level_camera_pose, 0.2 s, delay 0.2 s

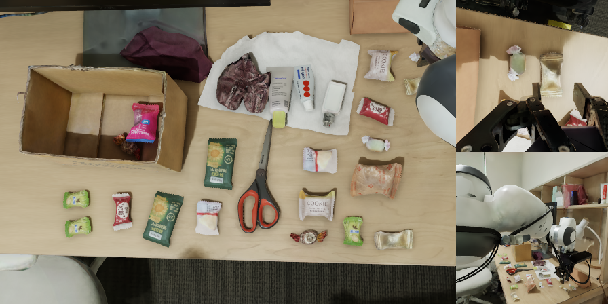R 215 810 265, 1 100 1, 16 0 -99, 41. Camera 868, -15 97 17, 99 15 0
R554703316501600501516500401041

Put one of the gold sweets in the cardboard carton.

R555702317500600500519500402042
